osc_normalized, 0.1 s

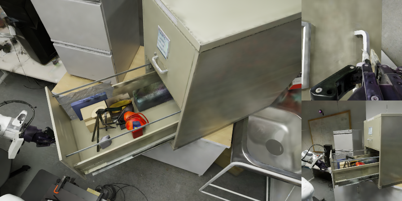R 314 67 221, 27 -74 -62, -50 44 -75, 13. Camera 156 -453 1107, 51 22 -83, 39 -92 -1

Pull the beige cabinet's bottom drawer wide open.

[-0.014, 0.013, 0.000, 0.000, 0.000, 0.000, 0.99]
